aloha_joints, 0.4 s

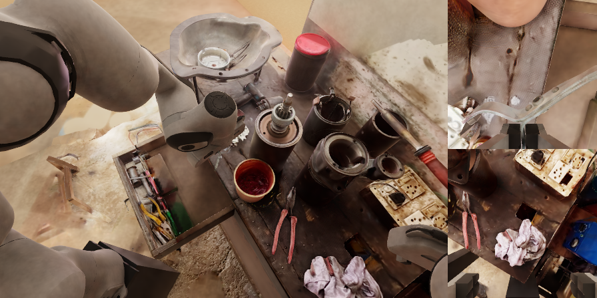R joints -1 -37 0 -158 0 120 44, 328 -306 314, -2 0 -100, 1 -100 0, 78. L joints 6 21 -16 -139 40 161 110, 472 195 76, 10 10 -99, -93 38 -5, 4. Camera 149 3 770, 43 22 -88, 47 -88 1
[0.110, 0.375, -0.277, -2.434, 0.706, 2.804, 1.923, 0.05, -0.014, -0.654, 0.002, -2.766, 0.005, 2.090, 0.766, 1.00]

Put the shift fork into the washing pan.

[0.214, 0.240, -0.368, -2.427, 0.514, 2.699, 2.095, 0.00, -0.014, -0.654, 0.002, -2.766, 0.005, 2.090, 0.766, 1.00]
